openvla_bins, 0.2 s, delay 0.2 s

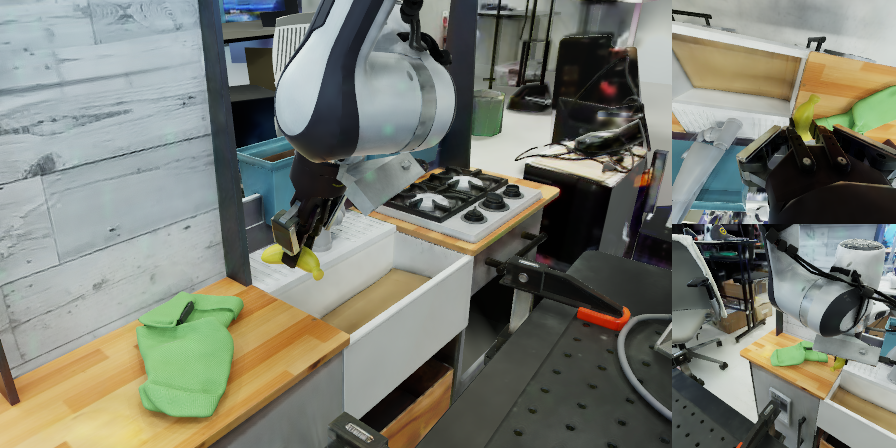R -52 40 756, -26 79 56, -52 37 -77, 25. Camera 437, 0 -91 -42

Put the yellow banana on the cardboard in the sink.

143 123 143 128 142 136 1
